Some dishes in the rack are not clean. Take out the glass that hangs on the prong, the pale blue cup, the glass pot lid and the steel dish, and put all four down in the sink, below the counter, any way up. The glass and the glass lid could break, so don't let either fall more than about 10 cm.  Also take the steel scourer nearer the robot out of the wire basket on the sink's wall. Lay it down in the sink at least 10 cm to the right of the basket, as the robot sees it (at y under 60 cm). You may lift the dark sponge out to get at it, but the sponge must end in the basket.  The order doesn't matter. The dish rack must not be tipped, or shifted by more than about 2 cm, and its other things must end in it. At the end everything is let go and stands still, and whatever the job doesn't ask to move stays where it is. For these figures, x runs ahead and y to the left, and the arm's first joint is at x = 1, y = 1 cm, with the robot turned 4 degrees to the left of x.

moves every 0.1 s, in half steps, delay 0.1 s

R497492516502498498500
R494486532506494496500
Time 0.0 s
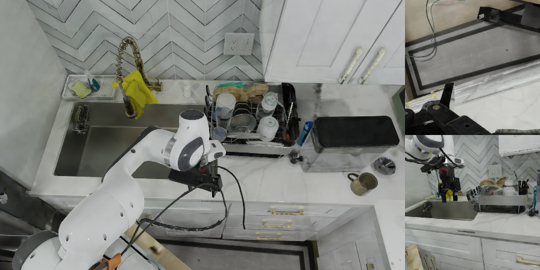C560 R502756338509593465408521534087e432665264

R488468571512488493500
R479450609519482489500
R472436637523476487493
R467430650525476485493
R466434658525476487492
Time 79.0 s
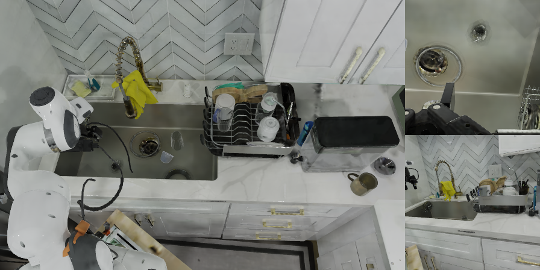C560 R392746387498599516400499496087e429665263

R497486512504508504500
R497486512504508504500
R495484512504508504500
R495484512504506502500
R493486512
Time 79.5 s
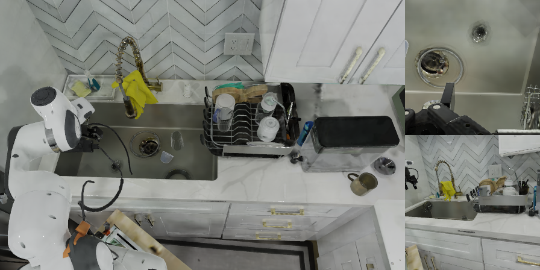C560 R392746387498599516400498499087e430665263

R493490510
R496494508
R500500508
R502502506
R502504506
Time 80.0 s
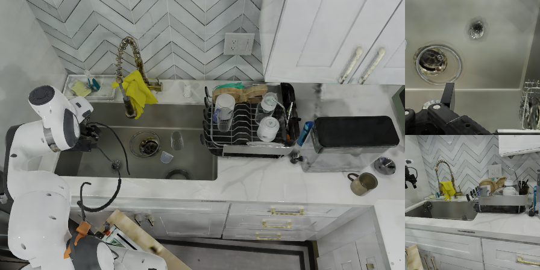C560 R391744388497598517400497501087e430665263

R502504504
R502504504
R504504504
R502504504
hold
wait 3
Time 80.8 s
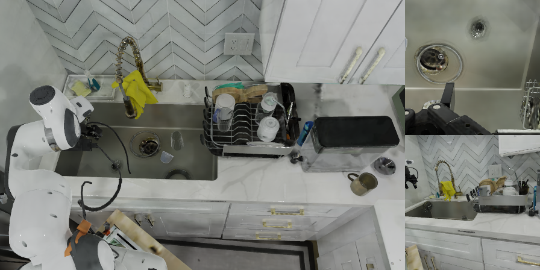C560 R391745388497598517400497500087e430665263

hold
hold
hold
hold
hold
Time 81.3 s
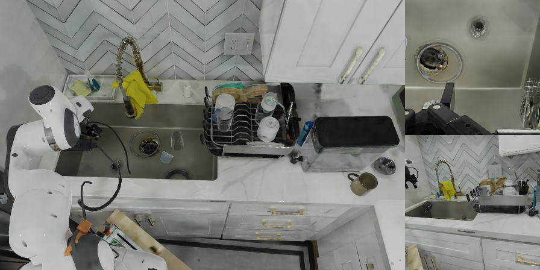C560 R391745389497598517400497500087e430665263

hold
hold
hold
hold
hold
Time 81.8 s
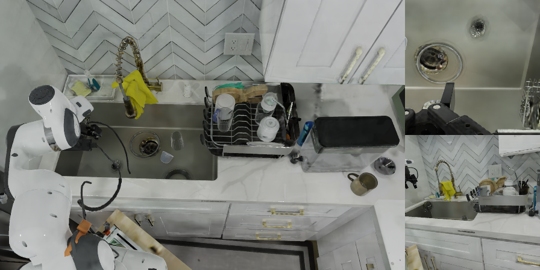C560 R391745389497598517400497500087e430665263

done
